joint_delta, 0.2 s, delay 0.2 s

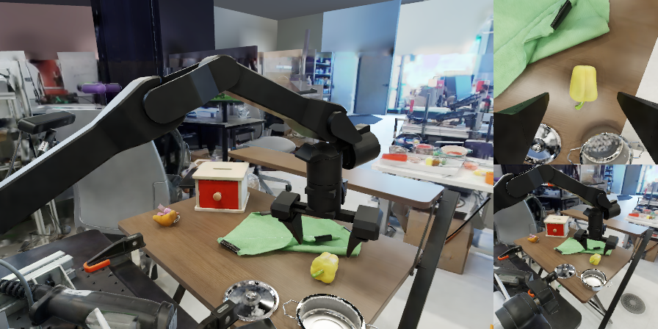R joints -14 148 126 -58 -5 -30, 523 -117 72, 19 4 -98, 28 -96 2, 86. Camera 89 -367 368, 66 70 -28, 73 -69 0

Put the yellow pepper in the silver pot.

R499526515510499503482
